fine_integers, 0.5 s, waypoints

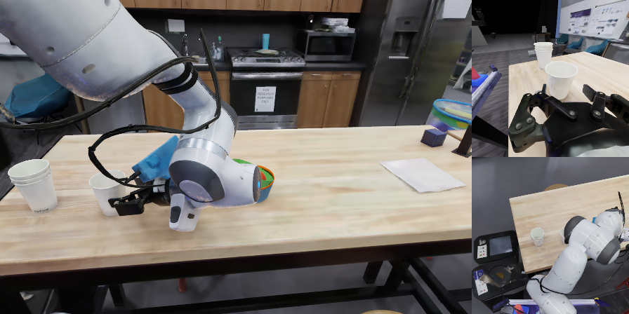R 438 -145 55, 22 93 -31, 97 -23 -2, 88. Camera -65 -459 459, 87 8 -49, 11 -99 2
43799,-14516,5549,-16399,-12717,-11724,8780

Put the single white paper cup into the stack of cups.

44037,-10014,4561,-16772,-13211,-11719,8780
